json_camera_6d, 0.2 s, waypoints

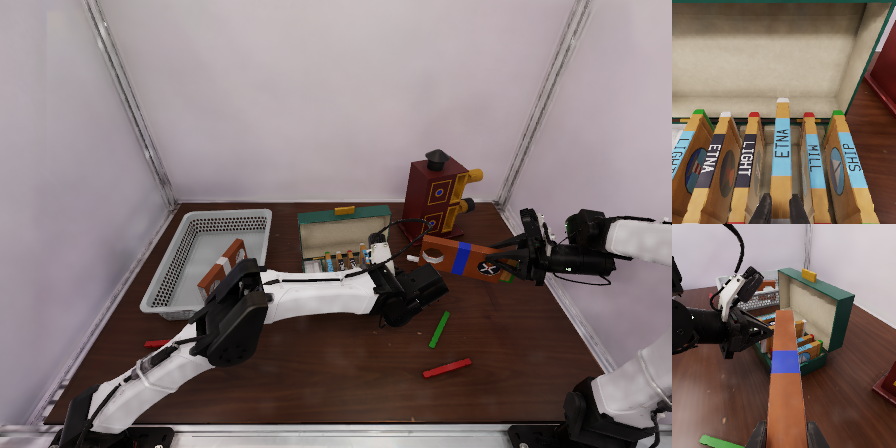R 326 63 665, -92 -3 39, 33 -59 73, 21. L 84 109 756, -15 -27 95, 99 -10 13, 12. Camera 659, 0 -77 -63
{"right": {"position": [0.326, 0.063, 0.665], "rotation": [-0.206, -0.804, -0.558, 0.328, -0.594, 0.735], "gripper": 0.021}, "left": {"position": [0.084, 0.109, 0.756], "rotation": [-0.063, -0.956, -0.285, 0.987, -0.103, 0.127], "gripper": 0.012}}

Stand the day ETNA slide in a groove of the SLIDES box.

{"right": {"position": [0.327, 0.063, 0.665], "rotation": [-0.207, -0.803, -0.559, 0.327, -0.596, 0.734], "gripper": 0.000}, "left": {"position": [0.083, 0.107, 0.756], "rotation": [-0.056, -0.957, -0.285, 0.987, -0.097, 0.130], "gripper": 0.000}}
